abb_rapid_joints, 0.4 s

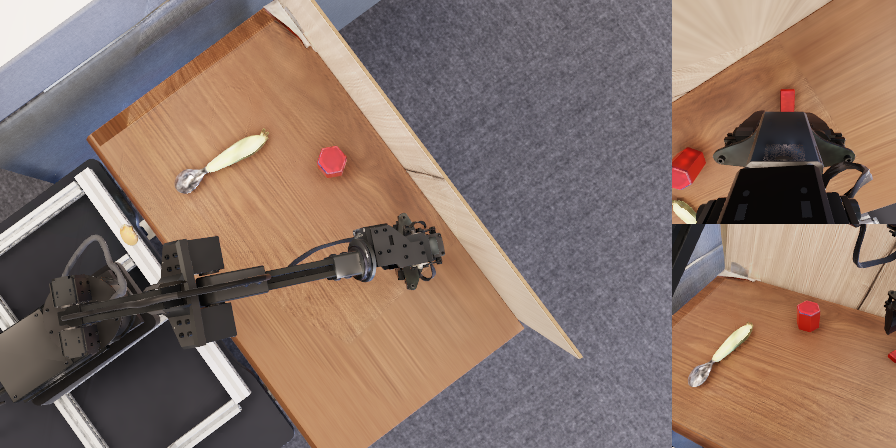R joints -22 41 -13 0 61 5, 388 -160 43, 0 0 -100, -44 -90 0, 44. Camera 294 -129 1064, 4 5 -100, 84 -55 0
MoveAbsJ [-22.2,41.3,-12.6,0.0,61.2,4.9], vmax, fine, tool0;
g_MoveTo 44.2;

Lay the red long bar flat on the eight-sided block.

MoveAbsJ [-22.7,42.4,-12.6,-0.5,60.3,4.4], vmax, fine, tool0;
g_MoveTo 43.6;
